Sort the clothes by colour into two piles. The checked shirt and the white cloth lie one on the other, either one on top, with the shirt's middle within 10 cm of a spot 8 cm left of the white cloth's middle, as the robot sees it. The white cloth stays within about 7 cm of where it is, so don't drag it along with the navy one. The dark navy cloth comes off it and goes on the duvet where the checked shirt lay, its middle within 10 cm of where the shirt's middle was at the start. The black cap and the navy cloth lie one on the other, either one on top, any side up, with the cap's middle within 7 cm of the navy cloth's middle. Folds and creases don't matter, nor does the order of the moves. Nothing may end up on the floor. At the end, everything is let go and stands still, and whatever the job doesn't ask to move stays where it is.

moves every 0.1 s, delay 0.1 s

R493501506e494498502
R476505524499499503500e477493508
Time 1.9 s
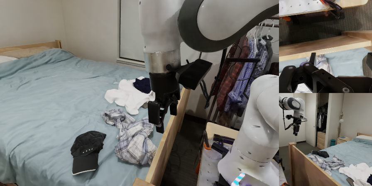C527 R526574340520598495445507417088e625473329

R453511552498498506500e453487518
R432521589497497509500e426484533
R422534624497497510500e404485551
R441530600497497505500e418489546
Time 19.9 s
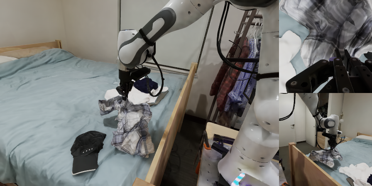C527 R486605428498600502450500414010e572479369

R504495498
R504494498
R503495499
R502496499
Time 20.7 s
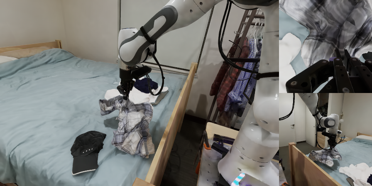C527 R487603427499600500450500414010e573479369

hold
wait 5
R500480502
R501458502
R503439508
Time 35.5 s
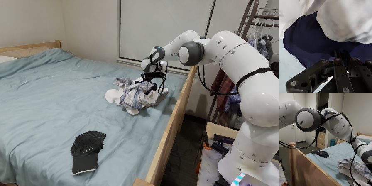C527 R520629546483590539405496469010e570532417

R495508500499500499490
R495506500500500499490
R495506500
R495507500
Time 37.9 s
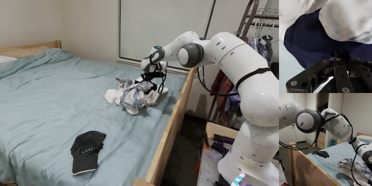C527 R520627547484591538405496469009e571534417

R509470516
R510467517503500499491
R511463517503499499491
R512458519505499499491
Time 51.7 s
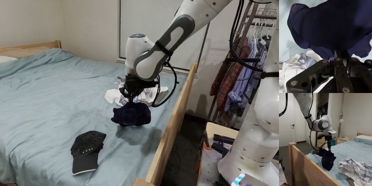C527 R493608424494598519407501464009e577475363

R497536475
R497538479
R498537484
R499536489
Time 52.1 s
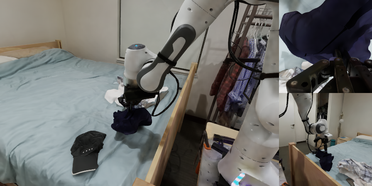C527 R493617415494598519407501464009e574477364

R499528496
R498527499
R497525502
R497525503
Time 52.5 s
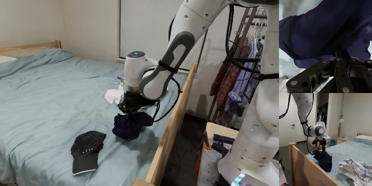C527 R493622413494598519407501464009e572478365

R496522502
R494519501
R493517500
R492516500
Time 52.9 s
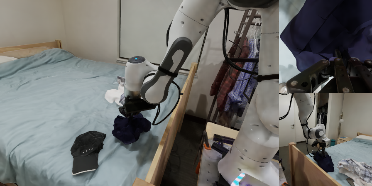C527 R494627412494598519407502464009e568480367

R492516500
R492513500
R492511501500498501540
R492508502501498501540
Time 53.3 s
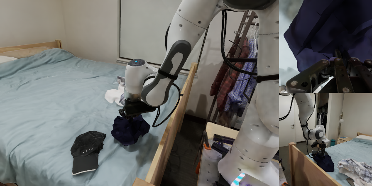C527 R495629412495598519407502464010e567481367

R491507502501498501540
R491507502501498502533
R491507503501498502524
R493507503501499501515
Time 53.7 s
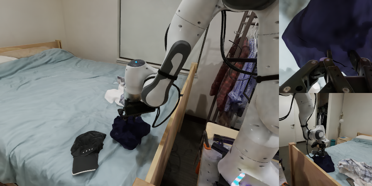C527 R494629412493598519407501464046e566481367

R495506503500499500507
R497505502
R499503502
hold
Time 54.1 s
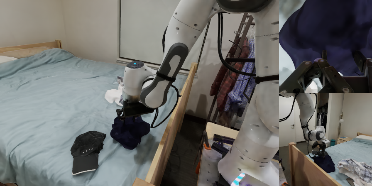C527 R492631412493598519407501463053e565482368

R502498500
R502498500
R502498500
R502498500
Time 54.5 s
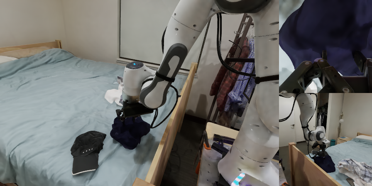C527 R492632412493598519407501463053e564483368

R502498500
R502498500
R502498500
R502498500
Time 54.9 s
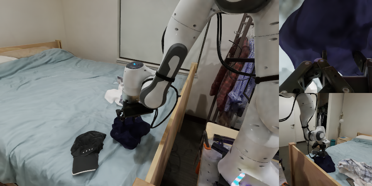C527 R492632412493598519407501463053e564483368

R502498500
R502498500
R502498499
R502498499
R502498499
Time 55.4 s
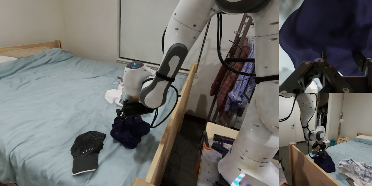C527 R492631413493598519407501463053e564483368

R502498498
R502499498
R501499498
R501500498
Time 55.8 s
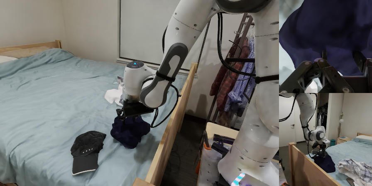C527 R492631413493598519407501463053e565483368

hold
hold
hold
R497477497
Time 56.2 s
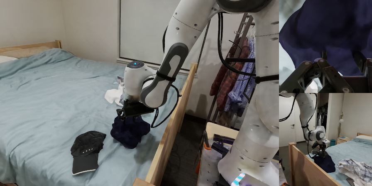C527 R493631413493598519407501463053e566482368

R495453496499502500500
R488434492498502499500
R482423488498502499500
R473438482497503498500
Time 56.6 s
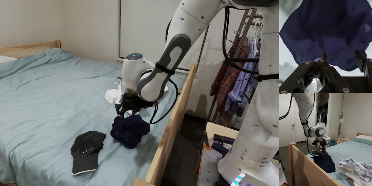C527 R490617411493598517407500464053e571478364

R466458478496504498500
R460477476494504497500
R467493483495503498500
R463502483495504498500
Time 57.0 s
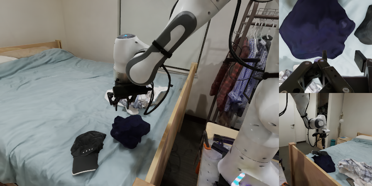C527 R482604404495599514406500466053e576475359

R459509482495505497500
R452512479494506497500
R457511483495506497500
R455512482495506498500
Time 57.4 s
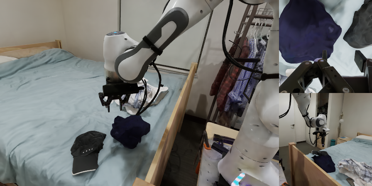C527 R473604398496599510405499467053e571477360

R453512481495507497500
R451511479495507497500
R457511482496506497500
R459511484496506498500
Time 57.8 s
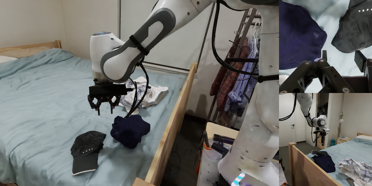C527 R463605392498600506405500470053e565481362

R464511487497506498500
R467510488497506498500
R470510489497506498500
R473509490497506498500
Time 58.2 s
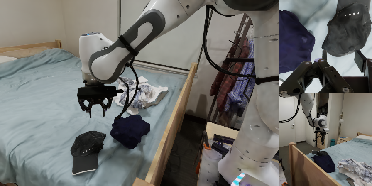C527 R457606388498600503404499471053e560484363

R477509492498506498500
R479509494498505498500
R480509494499505498500
R481509494499505498500
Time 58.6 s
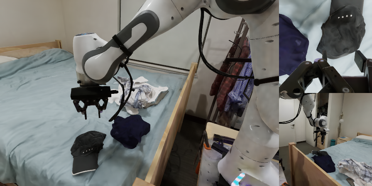C527 R453607386499600501404499472053e557486363

R481509493499505498500
R483508494499505498500
R486508496499505498500
R488508498499505498500
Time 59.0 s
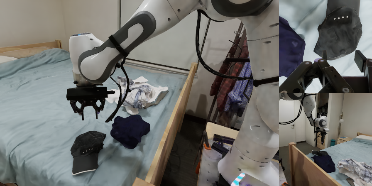C527 R450607385499600500404499473053e556487363

R490508499500504498500
R490508499500504498500
R491507498500504498500
R491507499500503499500
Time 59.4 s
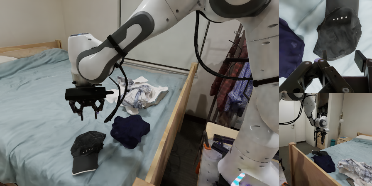C527 R450607384500600500403500474053e555488364

R493505501
R497503503
R499500503
R501498502
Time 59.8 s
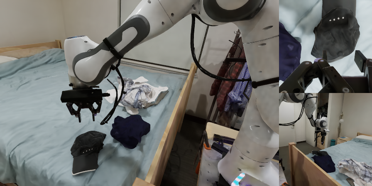C527 R447609384501600500403501477053e552490364

R502497501
R502498500
R503498500
R503498500
R503498500
R503498500
R503498500
R503498500
R502514499
R500529498
R498543497500499500500
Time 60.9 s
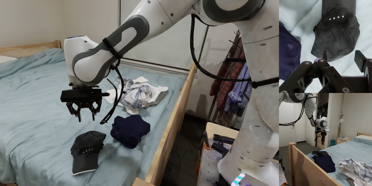C527 R448610384502600500403501477053e551491364

R494543498
R491548499500498502500
R490551500501498502500
R489554500501497502500
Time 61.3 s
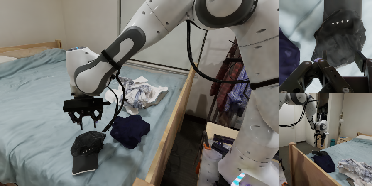C527 R449622383502600499403502476053e548495365

R489546501502497502500
R488544501502498502500
R487542502502498502500
R487532503502498503500
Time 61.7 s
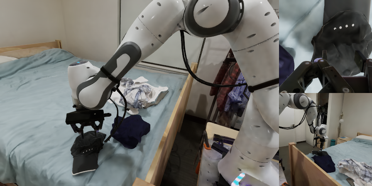C527 R449634382503600499403502475053e543500366

R487532504501499503500
R487530504
R487529504
R488524504
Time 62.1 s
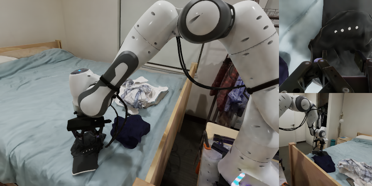C527 R449640382502600498403502475053e541504367

R488522503
R488520503
R488519503502499502500
R489519503502499502500
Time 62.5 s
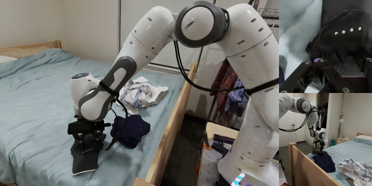C527 R448644382502600498403502475053e539506367

R489519503
R489519503
R489519504
R489516504502499502460
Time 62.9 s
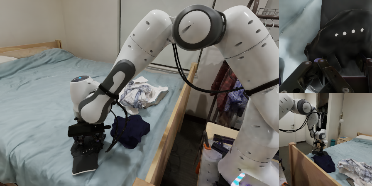C527 R448647382502600499403502474053e538508367

R490513503502499502460
R491511503502499502460
R493511503501500502460
R494512504501500501469
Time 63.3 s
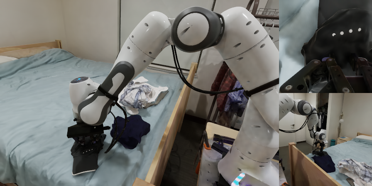C527 R447647382501600499404501474021e537509367

R495512504501500501479
R496511504501500501487
R496509504501500501489
R496507504501500501490
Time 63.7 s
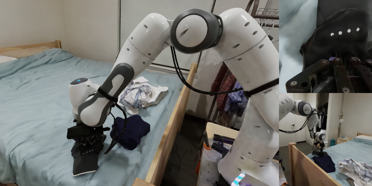C527 R446649382501600499404501474010e537510367

R496504504500500501490
R496503504500500501491
R496502504
R496502504
R496502504
R496502504
R496502504
R496502503
R496501503
R496501503
R496502503
R496502503
R496501503
R496502503
R496502503
R496502503
R496502503
R496502503
R496501503
R497491504
R498480504
R499470505
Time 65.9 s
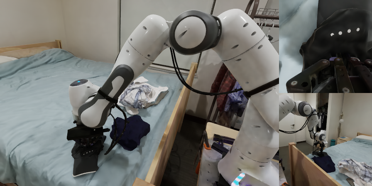C527 R446650382501600500404501474009e537510367

R500460505
R503453505
R508449503
R515444501
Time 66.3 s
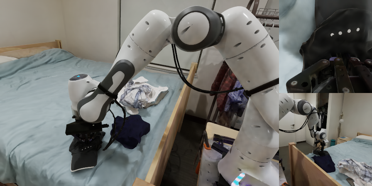C527 R444644384499600501403500474009e538508367

R520440500
R528434502
R534429503497498499491
R543430506497498499491
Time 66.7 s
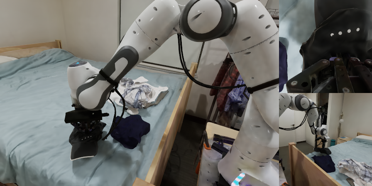C527 R445630388499600503403500476009e543500367

R549432508496498499491
R555445509495498499491
R557456509495497499491
R553468505495497499491
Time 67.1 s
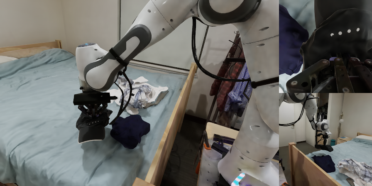C527 R454615396499600504403500476009e553490366

R553477505495497499491
R552483505495497499491
R548485505496497500491
R548488508496497501491
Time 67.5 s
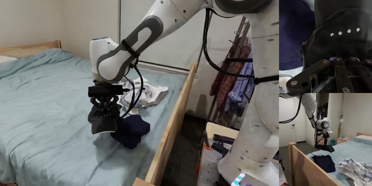C527 R466611403501600503403502476009e561484366

R548490510496497502491
R545491509497498502491
R546494511497498502491
R546496511497498502491
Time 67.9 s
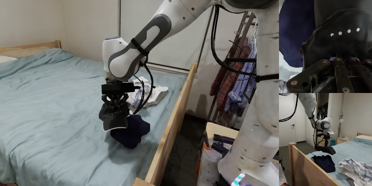C527 R479612410502600503403503476009e567481367

R542497509497497502491
R539504508497498503491
R536510506497498503491
R527507500497498503491
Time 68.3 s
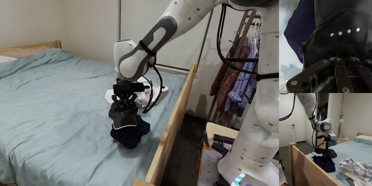C527 R489615417502600502403503476009e570480368

R521511497497498502491
R514513494498498503491
R510515494498498503491
R508511494498498502491
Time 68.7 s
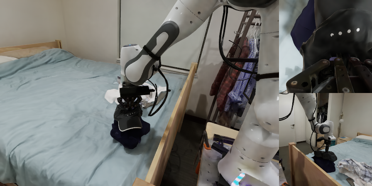C527 R493620418502600502403502476008e570480369

R506511495498497502491
R505508495498497502491
R504507495498497502491
R504507495498498502491
